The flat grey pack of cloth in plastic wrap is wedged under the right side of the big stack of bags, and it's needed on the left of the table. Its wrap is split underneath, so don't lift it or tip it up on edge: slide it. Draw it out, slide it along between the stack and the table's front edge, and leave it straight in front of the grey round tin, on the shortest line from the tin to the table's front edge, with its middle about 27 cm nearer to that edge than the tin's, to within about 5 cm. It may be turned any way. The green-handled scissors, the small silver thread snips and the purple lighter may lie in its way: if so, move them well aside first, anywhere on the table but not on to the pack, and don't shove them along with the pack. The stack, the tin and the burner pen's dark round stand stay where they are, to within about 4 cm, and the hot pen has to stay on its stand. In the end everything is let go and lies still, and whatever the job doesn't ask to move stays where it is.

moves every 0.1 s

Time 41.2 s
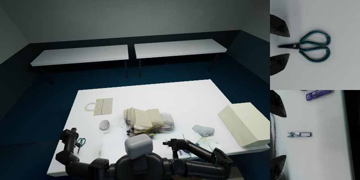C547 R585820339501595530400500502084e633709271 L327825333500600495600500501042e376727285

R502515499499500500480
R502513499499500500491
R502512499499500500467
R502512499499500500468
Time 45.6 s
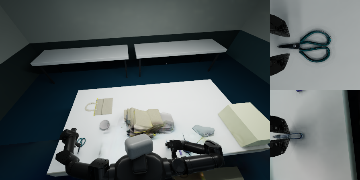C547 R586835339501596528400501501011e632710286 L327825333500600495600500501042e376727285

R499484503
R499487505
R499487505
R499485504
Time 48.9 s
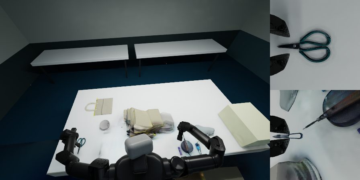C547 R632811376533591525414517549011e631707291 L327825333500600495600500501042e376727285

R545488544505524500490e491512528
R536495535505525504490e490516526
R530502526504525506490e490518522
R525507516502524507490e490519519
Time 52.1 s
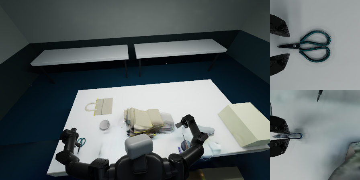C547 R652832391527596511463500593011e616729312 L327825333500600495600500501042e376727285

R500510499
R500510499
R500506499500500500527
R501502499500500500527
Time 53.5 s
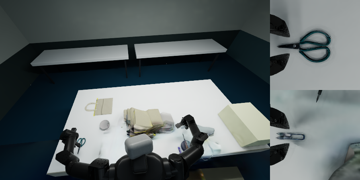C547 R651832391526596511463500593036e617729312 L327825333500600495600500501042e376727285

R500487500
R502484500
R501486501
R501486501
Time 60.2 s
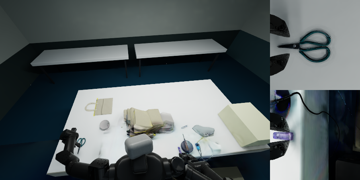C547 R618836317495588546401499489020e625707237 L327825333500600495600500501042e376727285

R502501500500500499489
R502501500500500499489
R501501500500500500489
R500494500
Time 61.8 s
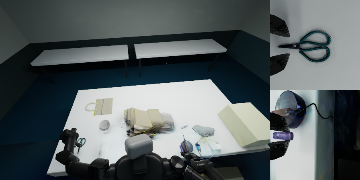C547 R618820317495588546401500489020e621697231 L327825333500600495600500501042e376727285

R500487500
R500484501
R501484501
R501484500
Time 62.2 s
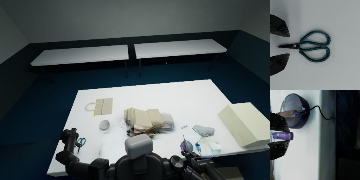C547 R618814317495588546401500489020e619693229 L327825333500600495600500501042e376727285

R501484500
R500485500
R500485501
R500484500
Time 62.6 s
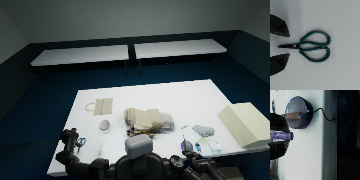C547 R618809317495588546401500489020e618690227 L327825333500600495600500501042e376727285

R501484500
R501491500
R500497500
hold
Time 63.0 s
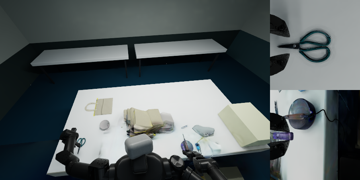C547 R618806317495588547401500489020e616688226 L327825333500600495600500501042e376727285

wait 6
R505500502500500499490e502500502
R516502505499500497490e507499509
R531504510497500495490e514499519
R544504518496500492490e520500528
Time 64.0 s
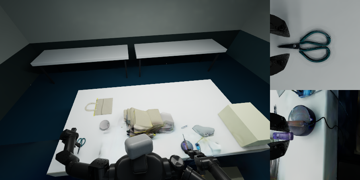C547 R626807320500590544401505490020e620688232 L327825333500600495600500501042e376727285

R554502529497500490490e523502536
R558500541498500490490e525504544
R559499553499501490490e524507552
R554497566501502490490e522511558
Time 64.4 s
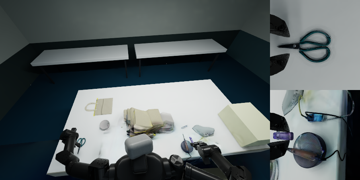C547 R649807338513590542402519491020e629691250 L327825333500600495600500501042e376727285

R545496576503502491490e518516561
R532497583504503494490e513521564
R519500585505505498490e507526565
R506504585506507501490e501531563
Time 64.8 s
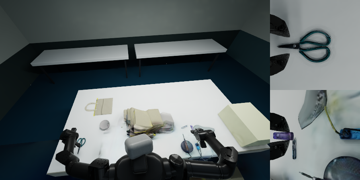C547 R660806372522586546403525499020e633699276 L327825333500600495600500501042e376727285

R495510578505508503490e494534559
R484516570505509506490e489535555
R477519560504510508490e484535548
R473526546502510510490e482535541
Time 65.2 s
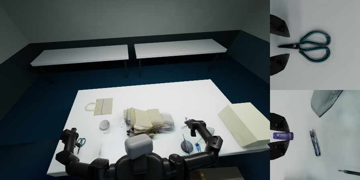C547 R653813398520586548402516513020e628713297 L327825333500600495600500501042e376727285

R469531534501510511490e480533534
R471530523500510510490e481528527
R474527515500508509490e483523520
R480521509499506507490e487517514
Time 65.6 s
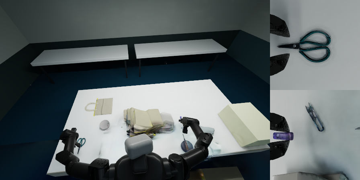C547 R641824407514588546403502525020e621724308 L327825333500600495600500501042e376727285

R488513504499504504490e491511509
R495505503e497504503
hold
hold
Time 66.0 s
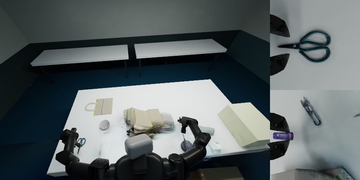C547 R640827407513589544404500528020e619726309 L327825333500600495600500501042e376727285

R498500502
R498500502
R499499501
hold
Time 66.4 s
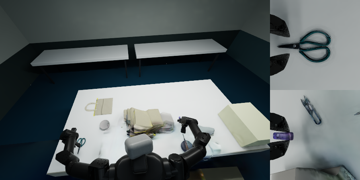C547 R639827408513589545404500528020e619726310 L327825333500600495600500501042e376727285

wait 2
R500506500
R500512500
R499515499
R500515497
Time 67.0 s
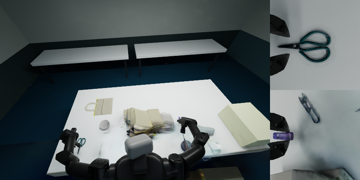C547 R639830409513588545404500528020e618728311 L327825333500600495600500501042e376727285

R501514497
R500514498
R499513498
R499508498500500500517
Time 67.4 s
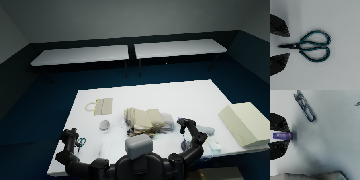C547 R639835409513588545404500528021e616730312 L327825333500600495600500501042e376727285

R501504497500500500517
R500502498499500500514
R500501498499499500506
hold
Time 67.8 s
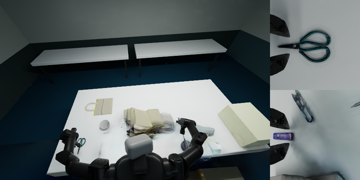C547 R639835408513588545404500527034e616730312 L327825333500600495600500501042e376727285

hold
hold
R500494500
R500488500
R501484502
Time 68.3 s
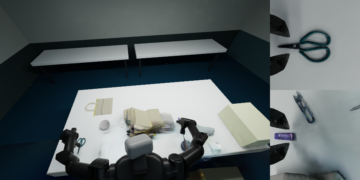C547 R639833407513589544404500527034e617729311 L327825333500600495600500501042e376727285

R501485502
R500485502
R500484501
R500483502
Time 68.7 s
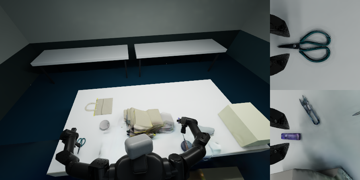C547 R639827407513589544404500527034e619726310 L327825333500600495600500501042e376727285

R500483502
R500483502
R500483502
R501485502
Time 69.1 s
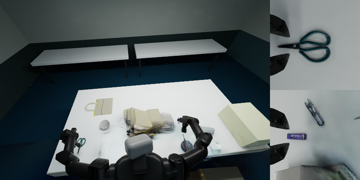C547 R639822407513589544404500527034e621723308 L327825333500600495600500501042e376727285

R500485502
R500484502
R500482502
R500488502
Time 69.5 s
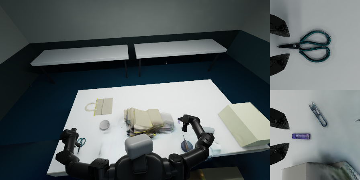C547 R639816407513589544404500527034e622721307 L327825333500600495600500501042e376727285

R501494502
R500498501
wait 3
R496500506502499500500e499501501
R485503521506494500500e496503506
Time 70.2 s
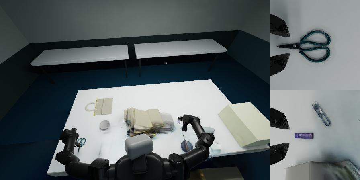C547 R639815409513588546404500527034e623721307 L327825333500600495600500501042e376727285

R467507537510487500500e491506512
R448507548512481500500e487508518
R434503551514476500500e484507521
R425499546514472499500e484505521
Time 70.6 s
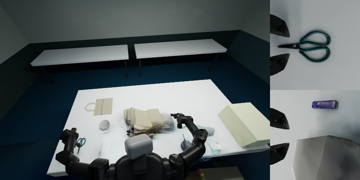C547 R619815428497577564400496500034e618723313 L327825333500600495600500501042e376727285

R425498533511472498500e485504519
R436497521509476499500e487502516
R459497511505485500500e492500510
R486501502501494499500e497500504
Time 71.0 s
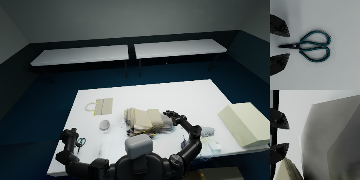C547 R593814438475568569406499467034e613724319 L327825333500600495600500501042e376727285

R498501501
hold
hold
R499502499
R499502499
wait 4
R496505501
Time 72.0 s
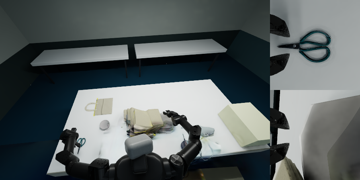C547 R593814438475568569406500466034e612725320 L327825333500600495600500501042e376727285

R493509504
R492510504
R493510504500500500496
R492511504
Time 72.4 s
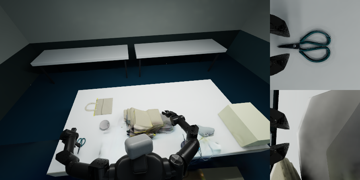C547 R589818440475568569406500466033e609727322 L327825333500600495600500501042e376727285

R491512504
R491511504500499500500
R492511504
R495509503
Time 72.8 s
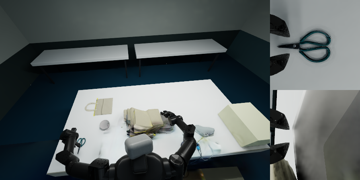C547 R585822442474568569406500465032e604730325 L327825333500600495600500501042e376727285

R495509503
R494510504
R492511505
R493511506
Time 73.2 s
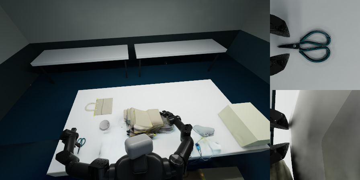C547 R583825445474567569406500465032e599733327 L327825333500600495600500501042e376727285

R495512507
R497513506
R498513506
R502510496498498499500
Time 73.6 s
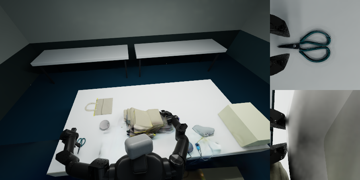C547 R580828448473567569407500464032e592736331 L327825333500600495600500501042e376727285

R504506486497496498500
R505505482496496499500
R503505481496495499500
R500506480496493498500
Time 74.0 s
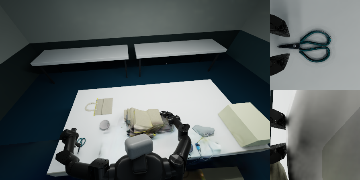C547 R582828443470569566409501458032e597734329 L327825333500600495600500501042e376727285

R500506480495493498500
R499506480495493498506
R501506480495494498506
R503508479494494498505
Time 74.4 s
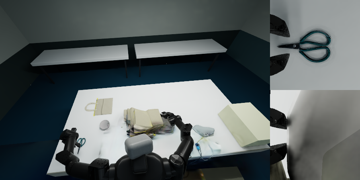C547 R581828438465572560414500450034e601731327 L327825333500600495600500501042e376727285

R503508479494496497500
R504507478494498497500
R503507478494498497500
R504507479494499497500
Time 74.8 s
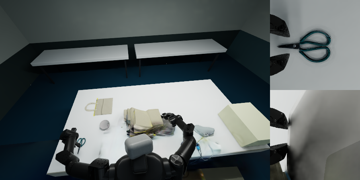C547 R581828432466577555415500447034e605728326 L327825333500600495600500501042e376727285

R504506480494500497500
R504505480495500497500
R505505481495501497500
R506505480495502497500
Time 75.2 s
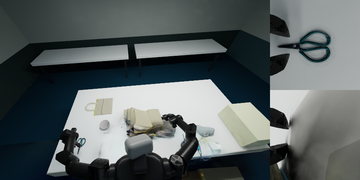C547 R583829426470581551414501448035e608726324 L327825333500600495600500501042e376727285

R506504481495501498500
R506504481495501498500
R507504481494502497500
R506504481494502497500
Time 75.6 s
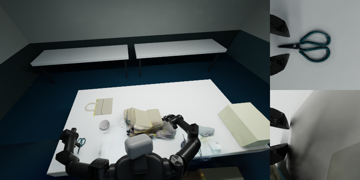C547 R584829421473584547413500450035e611724322 L327825333500600495600500501042e376727285

R506504481494502497500
R506504480494502497500
R506504481495501498500
R506504481494502498500
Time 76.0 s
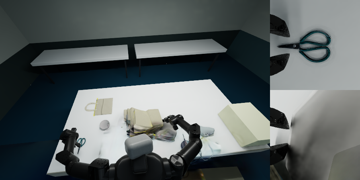C547 R586829415477588543412500453035e613721321 L327825333500600495600500501042e376727285

R507504480493503497500
R506503482494502497500
R506503483494502498500
R505503483494502498500
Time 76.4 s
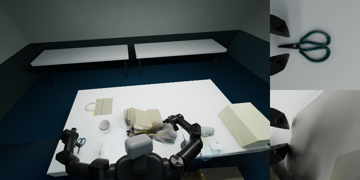C547 R588829410481591538410500455035e613720321 L327825333500600495600500501042e376727285

R505503484495502497500
R504502485496502498500
R504502486496502499500
R504502487495502499500
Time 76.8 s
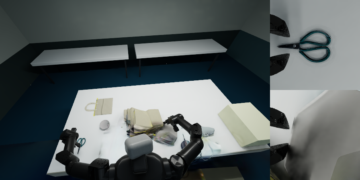C547 R590830405485593533409500458035e614719320 L327825333500600495600500501042e376727285

R504502489496502498500
R504501491497502498500
R503501492497501499500
R502501492497501499500
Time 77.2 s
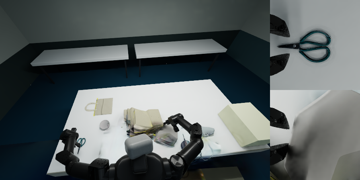C547 R591830403487595530408500460035e614719320 L327825333500600495600500501042e376727285

R502501493497501499500
R502501493
R502501493498501499500
R502501492497502499500
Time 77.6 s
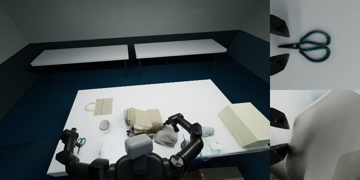C547 R591830401489595528408500462035e614718321 L327825333500600495600500501042e376727285

R502501492497502499500
R502501493497501499500
R502501493
R502501494498501499500
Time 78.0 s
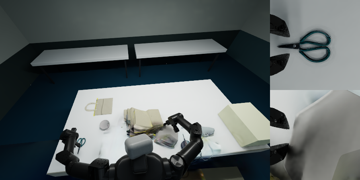C547 R592830399490596525407500463035e614718321 L327825333500600495600500501042e376727285

R502501492497502499500
R503500492497502499500
R502500495
R501500497
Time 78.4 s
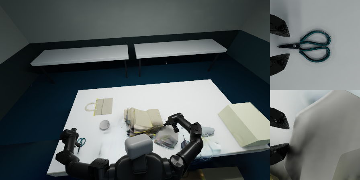C547 R592830398491597523406500465035e614718321 L327825333500600495600500501042e376727285

R501501498
R501501498
R501500498
R501500497
R501500498
hold
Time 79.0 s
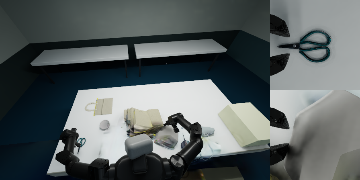C547 R593830398492597523406500465035e614718321 L327825333500600495600500501042e376727285

hold
R503502503500507500511
R505504507500514500511
R508505506500516500517
R510503505500516500512
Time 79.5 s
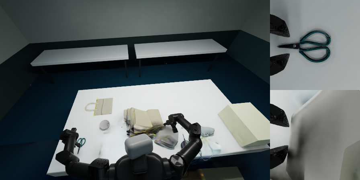C547 R596832398496597523401500483048e613720322 L327825333500600495600500501042e376727285

R513502503500516500517
R512502502501516501512
R513502500501516500517
R515502497501516500512
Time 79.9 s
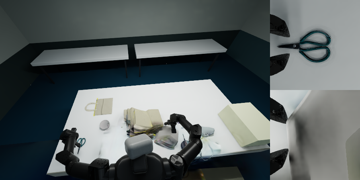C547 R601833398502597523400500507065e613722320 L327825333500600495600500501042e376727285

R510501499501510500509
R510502497500509500512
R510501497501512500511
R511502496501511500508
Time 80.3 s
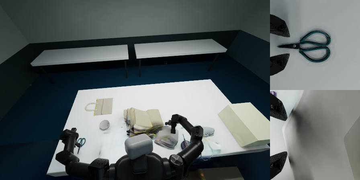C547 R605833396505597523402500522076e615723317 L327825333500600495600500501042e376727285

R509503494500511500512
R509503494500513500510
R508502495501510500508
R500501493499503500505
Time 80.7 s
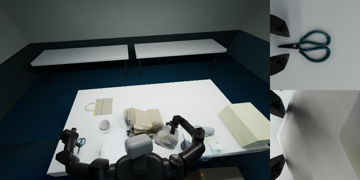C547 R608835393508597521407500536086e617723314 L327825333500600495600500501042e376727285

R492499492497499501500
R489499491496497502500
R490499493497497502500
R490500493496499502500
